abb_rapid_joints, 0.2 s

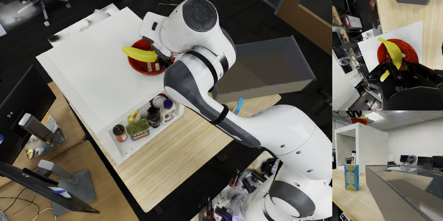R joints 8 -6 1 -78 -8 103 -68, 602 58 473, 52 -6 -85, -83 20 -52, 35. Camera 189 366 1078, 34 -30 -89, -64 -76 1
MoveAbsJ [7.7,-6.3,0.7,-78.0,-7.8,103.0,-68.0], vmax, fine, tool0;
g_MoveTo 34.6;

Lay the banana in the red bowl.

MoveAbsJ [7.6,-8.1,0.0,-81.0,-6.3,105.6,-68.6], vmax, fine, tool0;
g_MoveTo 0.0;
